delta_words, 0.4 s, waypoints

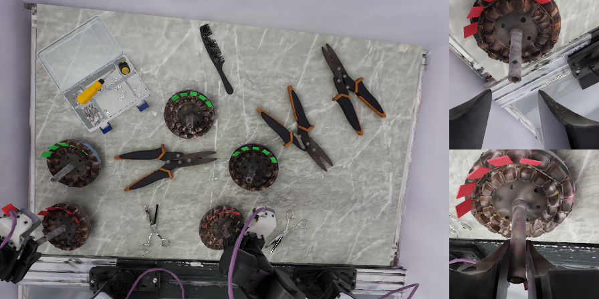R 70 705 -328, -22 96 18, 90 27 -34, 15. L -409 646 -300, 24 97 1, 83 -20 -52, 52. Camera 804, 8 99 -11, 100 -8 0

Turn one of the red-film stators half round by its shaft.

R left 10 up 12 away 6 tipnear 4 tipright 4 close 15 L right 0 tipaway 0 close 1
